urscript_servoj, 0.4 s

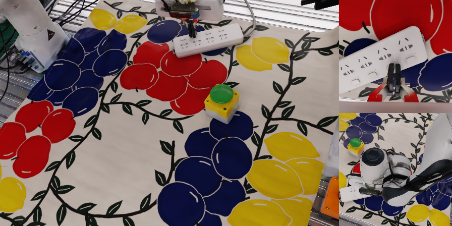R joints 34 21 -9 -135 8 154 142, 458 201 43, -1 -1 -100, -98 -18 1, 0. Camera 866 -444 775, -39 40 -83, 87 45 -19
servoj([0.5926, 0.3615, -0.1608, -2.3611, 0.1463, 2.6961, 2.4818])
rq_move(255)

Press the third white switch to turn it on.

servoj([0.6010, 0.3410, -0.1702, -2.3149, 0.1288, 2.6386, 2.4903])
